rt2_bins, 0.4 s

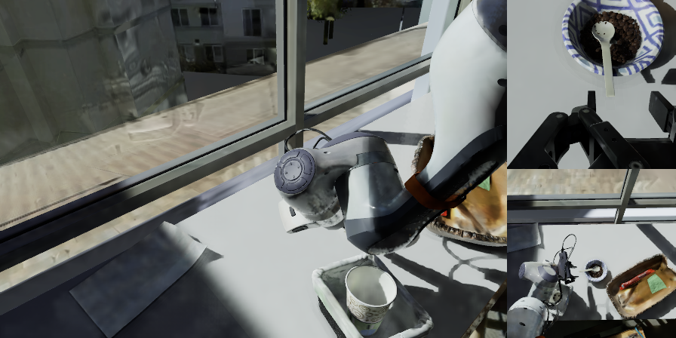R 519 -17 92, -5 -61 -79, -100 7 1, 56. Camera 333 551 649, 51 -65 -56, -81 -58 -6

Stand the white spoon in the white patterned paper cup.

0 127 113 108 128 128 128 105
